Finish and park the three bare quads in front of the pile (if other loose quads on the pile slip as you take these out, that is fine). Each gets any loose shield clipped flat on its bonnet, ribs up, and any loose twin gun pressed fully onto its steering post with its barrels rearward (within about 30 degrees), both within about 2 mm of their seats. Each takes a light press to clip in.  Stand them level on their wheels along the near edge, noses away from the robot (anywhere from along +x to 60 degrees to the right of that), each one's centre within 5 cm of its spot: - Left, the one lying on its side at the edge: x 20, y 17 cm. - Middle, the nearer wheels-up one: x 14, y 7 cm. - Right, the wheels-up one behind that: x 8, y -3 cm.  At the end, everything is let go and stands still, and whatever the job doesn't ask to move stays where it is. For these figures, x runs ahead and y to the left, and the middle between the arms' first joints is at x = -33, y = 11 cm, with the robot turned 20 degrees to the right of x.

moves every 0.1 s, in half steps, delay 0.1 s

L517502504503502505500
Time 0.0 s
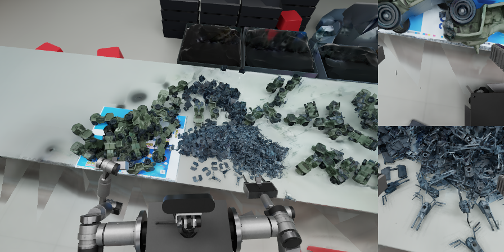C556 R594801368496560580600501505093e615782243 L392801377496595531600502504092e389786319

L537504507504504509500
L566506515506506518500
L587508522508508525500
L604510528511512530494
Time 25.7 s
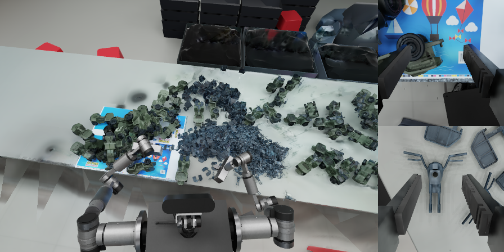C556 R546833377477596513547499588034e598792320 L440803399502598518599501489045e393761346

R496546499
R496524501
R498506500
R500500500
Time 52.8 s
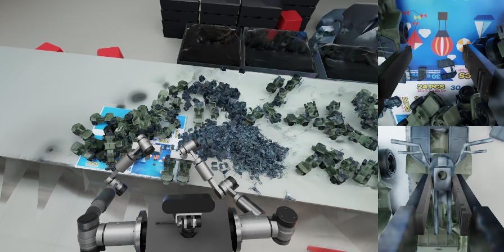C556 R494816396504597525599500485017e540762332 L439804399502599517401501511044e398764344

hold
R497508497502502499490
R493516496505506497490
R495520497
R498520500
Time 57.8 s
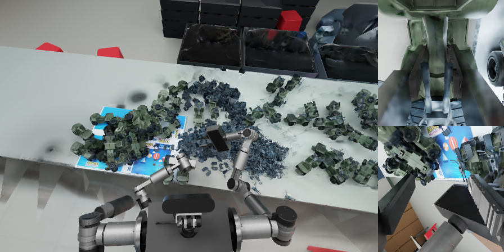C556 R512773407422561515550575456045e560767342 L491831391505598519401502513018e435771333

L500500500500500502483
L500480500
L500460500
L500430500
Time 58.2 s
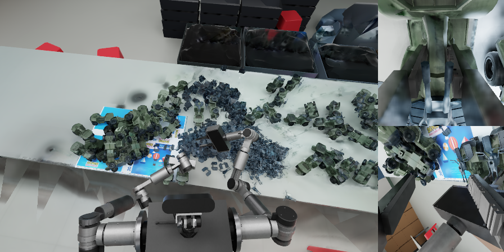C556 R512773407422561515550575456045e560767342 L491829390504598519401501513018e436769334

L500404500
L489396501
L481394503
L453422505
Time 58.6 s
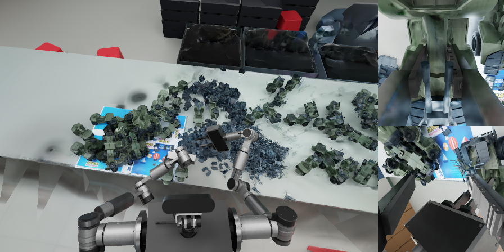C556 R512773407422561515550575456045e560767342 L489809391504598519401502513018e437764338

L430442509
L423474510
L432492510
L411500511e433514512
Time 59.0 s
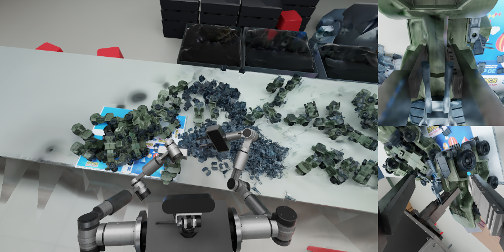C556 R512773407422561515550575456045e560767342 L474798393504598519401502513018e428763341

L391500514e417514512
L396502513500498502490
L415500510
L421510509
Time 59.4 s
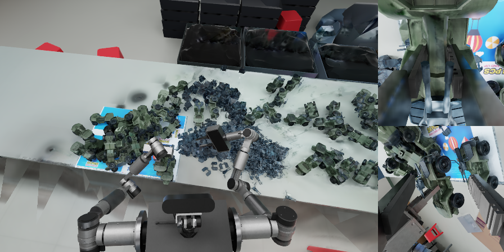C556 R512773407422561515550575456045e560767342 L455798395504598519401501513018e415766342

L423518510
L436548507498498501490
L449578506
L472594503
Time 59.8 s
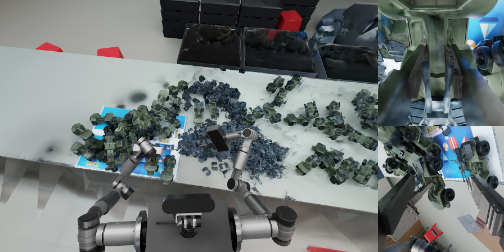C556 R512773407422561515550575456045e560767342 L440807397504598519401501512018e404772339

L489600501
L498588500e478526474
L500578498e481518479
L500552500
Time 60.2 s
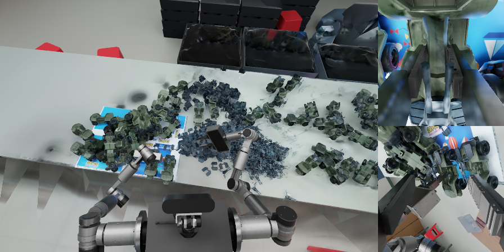C556 R512773407422561515550575456045e560767342 L439825397503598518401501512018e399778333

L498532500
L500516500
L500506500
hold
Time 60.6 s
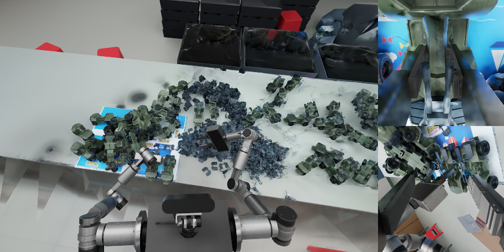C556 R512773407422561515550575456045e560767342 L439831397503598518401501512018e398779331

hold
L502498500500500502527
L500498500500500502527
L499480498500500500521
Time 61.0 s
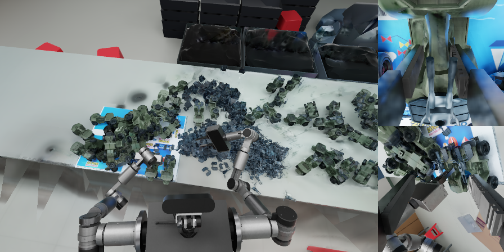C556 R512773407422561515550575456045e560767342 L439830397503598518401501512030e398779331

L500462494500500500508
L501436494501496496500
L503414497501490494500
L517416529505468479513
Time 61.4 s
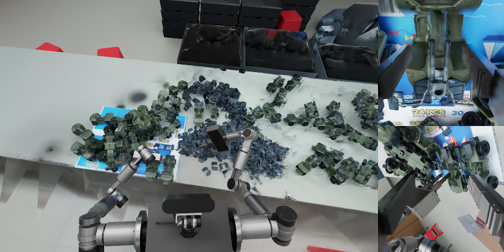C556 R512773407422561515550575456045e560767342 L438820396504598518401502510044e399777333

L531426557509448463513
L536430571511440455518
L539432576512434452513
L539446576512434452515
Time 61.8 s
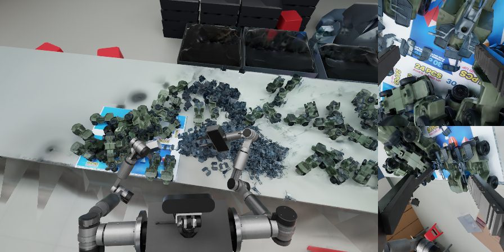C556 R512773407422561515550575456045e560767342 L445802410524591533412535467070e406776334

L538456578512434453510e539512485
L540476578512434453511e544520474
L536496577512434453507
L537522575512434452507
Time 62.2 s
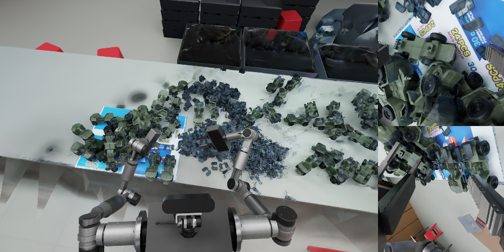C556 R512773407422561515550575456045e560767342 L452795426532578554450562439085e415778331

L539538576512434452500
L537558573510436453500
L537570573512436453500
L538578571512436453500
